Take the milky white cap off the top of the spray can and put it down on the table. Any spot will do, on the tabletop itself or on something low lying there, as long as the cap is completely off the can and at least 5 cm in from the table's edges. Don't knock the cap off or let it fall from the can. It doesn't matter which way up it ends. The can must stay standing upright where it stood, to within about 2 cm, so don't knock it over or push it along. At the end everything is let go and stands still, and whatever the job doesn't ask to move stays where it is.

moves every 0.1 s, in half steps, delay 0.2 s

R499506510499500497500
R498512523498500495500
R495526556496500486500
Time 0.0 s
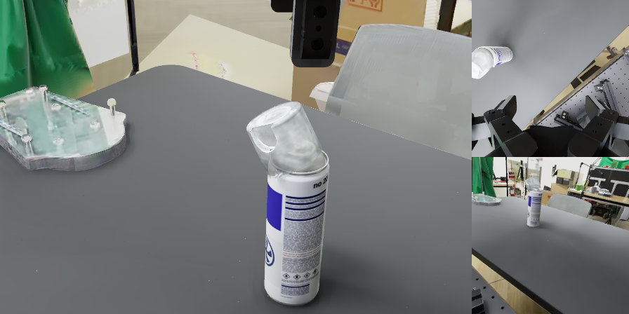C530 R508531339499600499506500400085

R492538584494500481500
R486550618491500471500
R480558646489500466500
R476562663486500461500
R475566673486500457500
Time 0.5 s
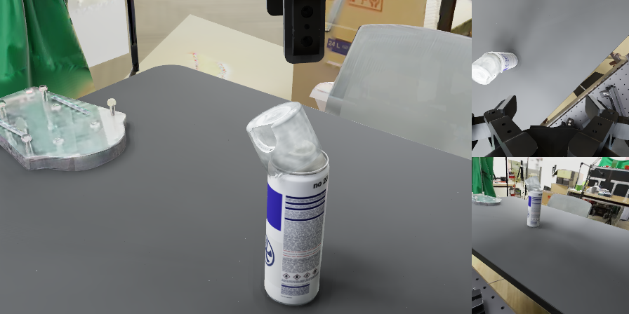C530 R508535350508600496506496400085

R473572677486498457500
R475578678486498455500
R483588657487498459500
R489596638488500462500
R495590598492500469500
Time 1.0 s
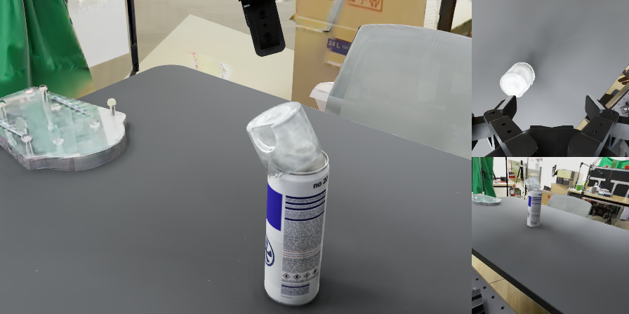C530 R505546376530595489504487401085

R501580564493500476500
R501558534495500483500
R500538517497500490500
R500524506
R497514501
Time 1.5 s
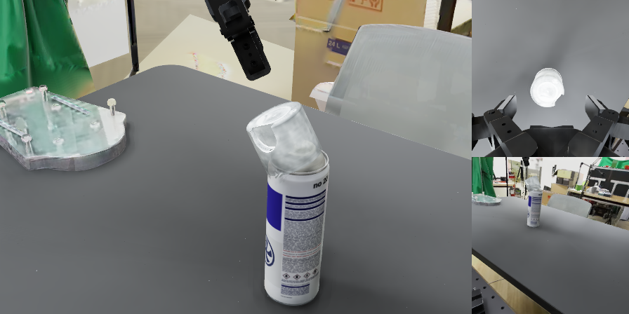C530 R505557388543589486502483401085

R498510499
R497508497
R497506497
R499504497
hold
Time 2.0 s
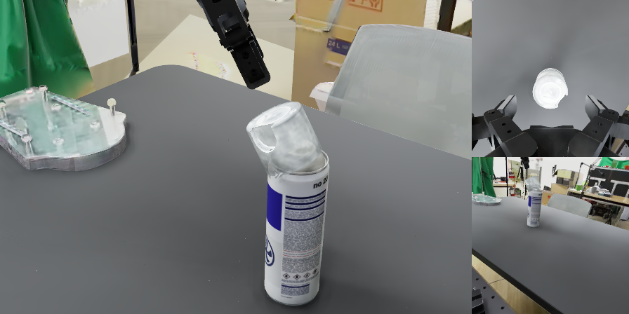C530 R505558389543589485502483402085

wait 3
R504512499
R510526497501498498500
R524554493
R536578489499498496500
R541584487
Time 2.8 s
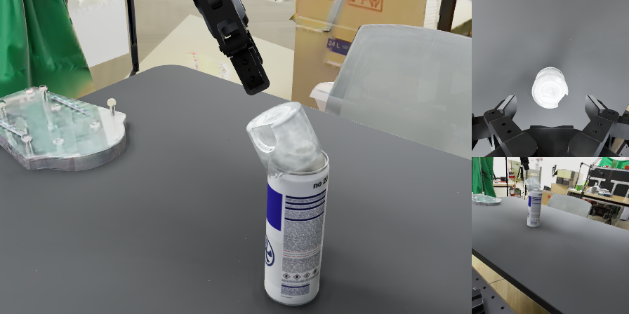C530 R506562388544589485502483402085

R543584486
R536568487
R529554489
R520536492
R513522494
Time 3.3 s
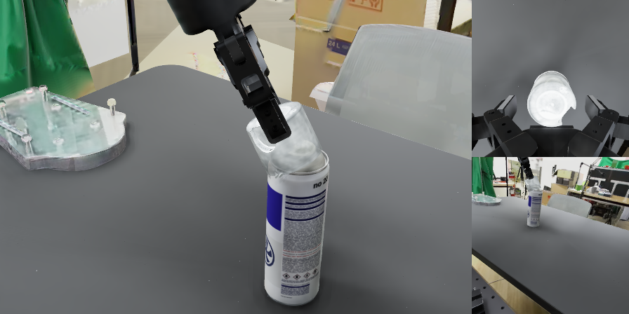C530 R511572387545588485503482402085

R508512496
R505506498
R504502499
hold
hold
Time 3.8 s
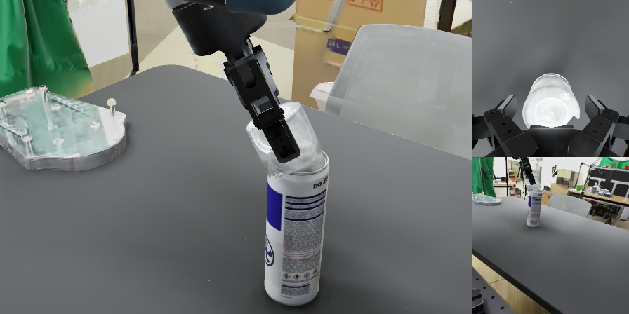C530 R512575386545588485503482402085

hold
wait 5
R500496500501500498460
R498496499501500498460
R498496499501500498460
hold
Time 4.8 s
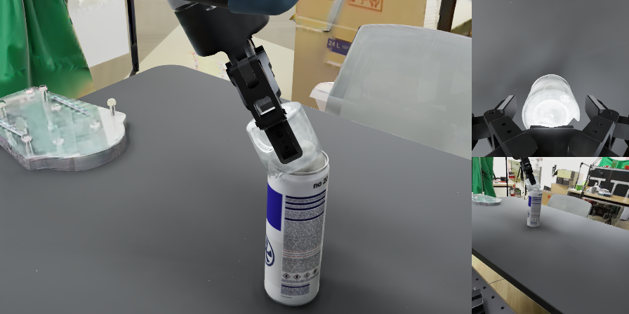C530 R513575386545588485502482402081

R497498501500500500460
R498500499500500500460
R498500499500500500460
R498500499500500500460
R498496499500500500460
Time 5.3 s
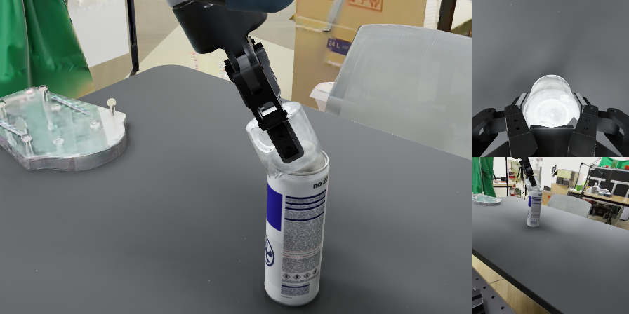C530 R512574386546588485502482402055

R497490501
R493470502
R488450504
R485434507
R482422509
R485430507
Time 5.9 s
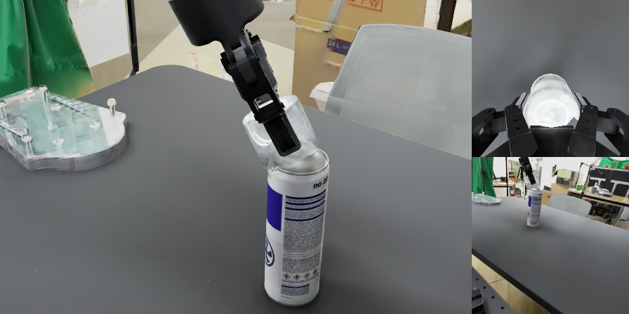C530 R511571386546588485502482402055

R487440506
R492458504
R497474503
R499484502
R501492503
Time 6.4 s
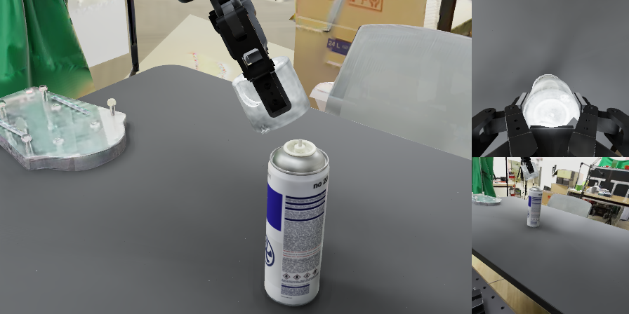C530 R509562387546588485502482402055

R501494503
R501496503
R501496503
hold
hold
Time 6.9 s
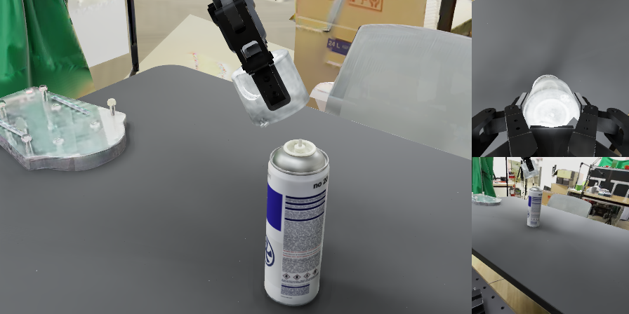C530 R509561387546588485502482402055

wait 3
R490502511502500507490
R479504524504500512490
R452516557508500526490
R429528587512500538490
R415568603514500550490
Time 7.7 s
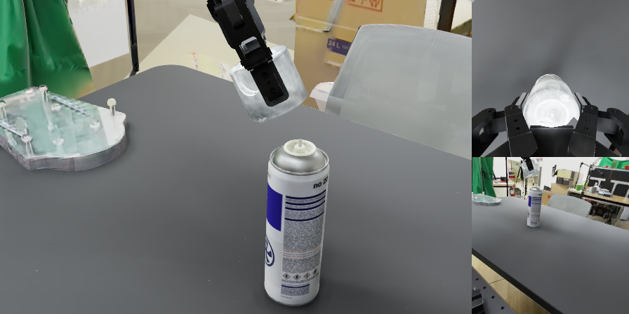C530 R508561389543589486503484401055

R408602610518500557490
R420644595517500559490
R433674576517500559490
R451696555516500550490
R466708537513500541490
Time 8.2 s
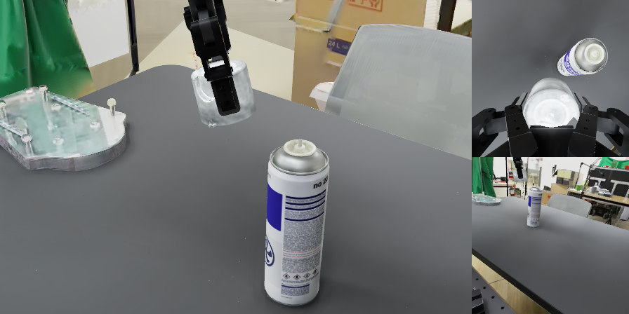C530 R495574404518598495506493400055

R478698520509500529490
R488686511504500518490
R493652502501500509490
R496624499
R497592497
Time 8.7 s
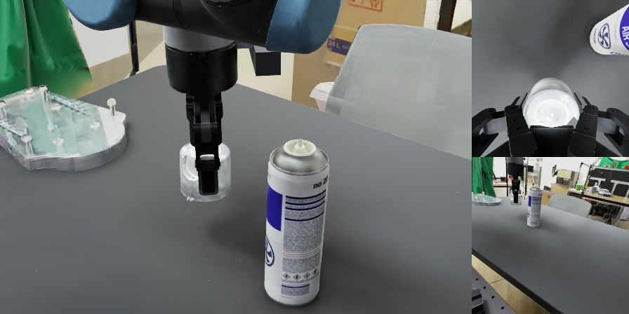C530 R491603409501600500507500400055

R499568496
R499548496
R498536495
R498524495
R498518495
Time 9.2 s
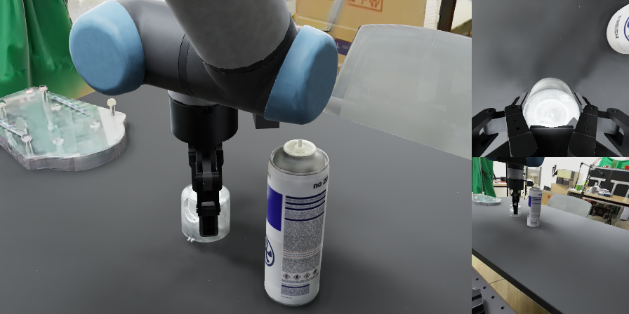C530 R491614409501600500507500400055

R499512496
R499510496
R499508496
R499506496
R499506496
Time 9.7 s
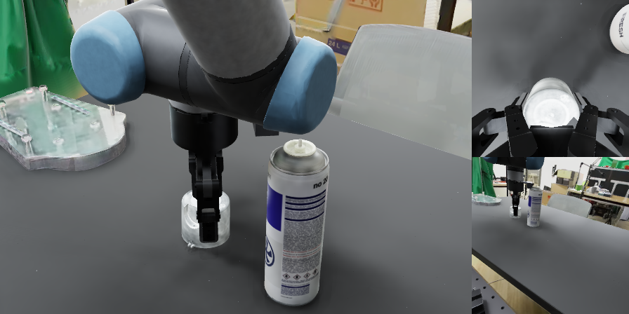C530 R491615409501600500507500400055

R499504496
hold
hold
hold
R500500500499500502531
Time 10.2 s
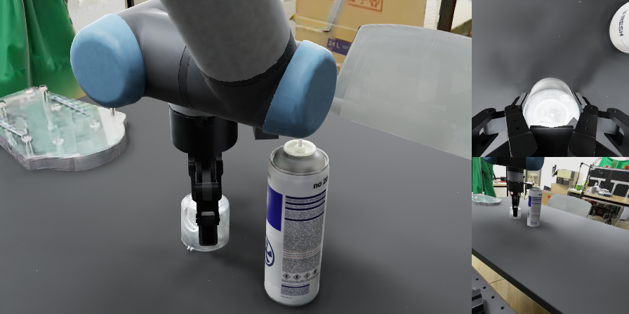C530 R491616409500600500507500400055

R500498500499500502531
R500498500499500502531
R500498500500500500531
R500486500500500500530
R500476500500500500515
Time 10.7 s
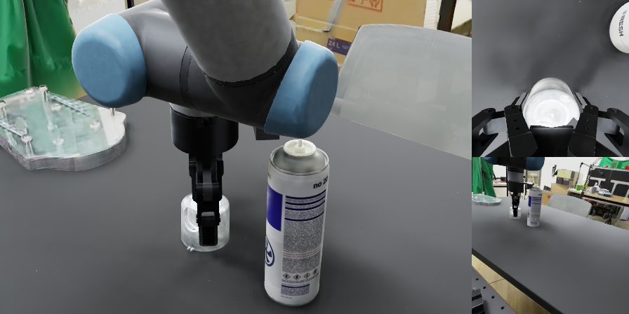C530 R491616409500600500507500400070

R499444502
R501416503
R501402503
R502396505
R502408505
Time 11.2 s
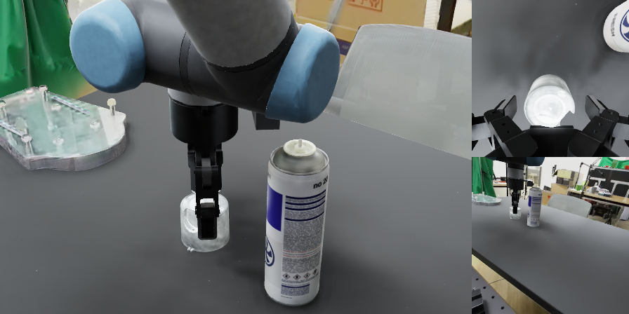C530 R491608408499600499507499400085

R502422505
R501440503
R501452503
R501466503
R502476505
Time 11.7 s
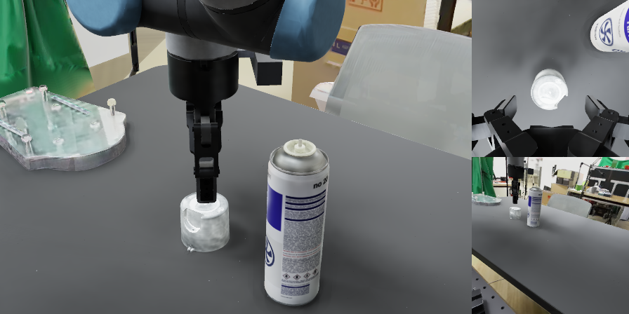C530 R491599408499600499507499400085

R502484505
R502488505
R502490505
R502490505
R501492504
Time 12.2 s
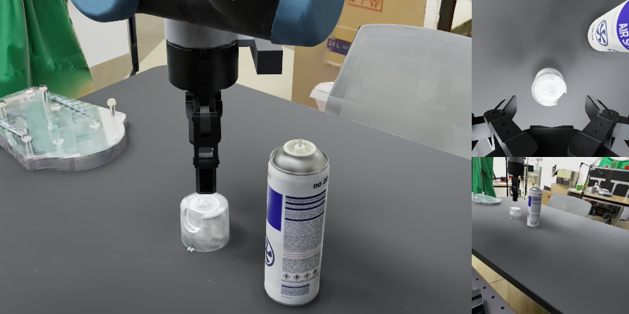C530 R491597408499600499507499400085

R501494503
hold
hold
hold
hold
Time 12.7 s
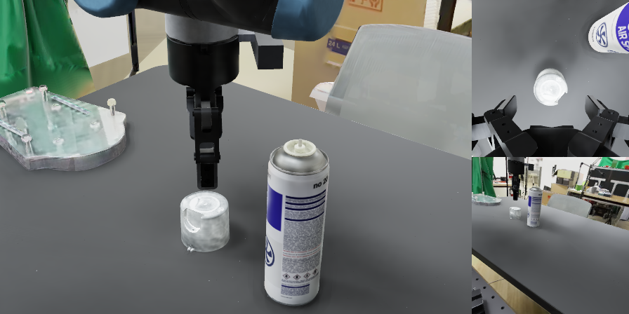C530 R491596409500600500507500400085

hold
hold
hold
hold
hold
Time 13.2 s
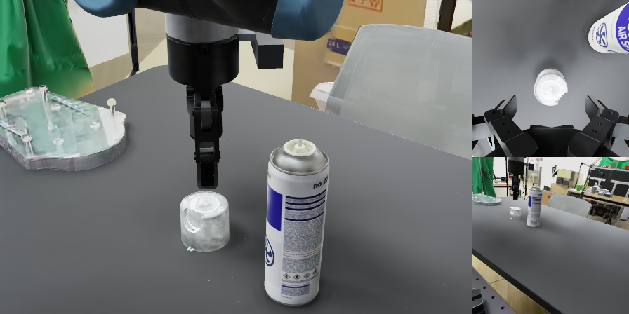C530 R491596409500600500507500400085

hold
hold
hold
hold
hold
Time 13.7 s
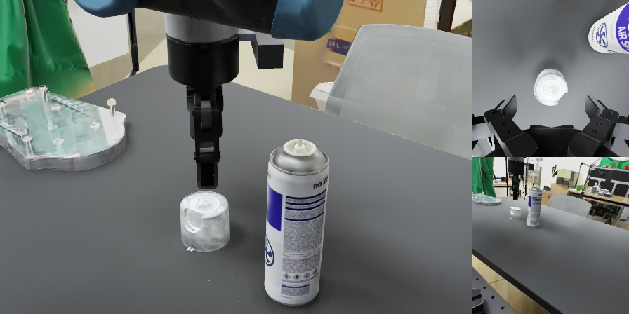C530 R491596409500600500507500400085

hold
hold
hold
hold
hold
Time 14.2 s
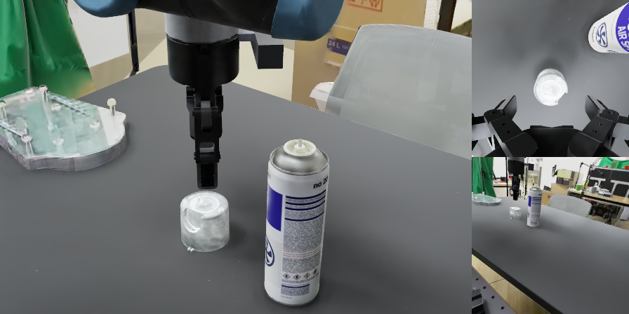C530 R491596409500600500507500400085

done
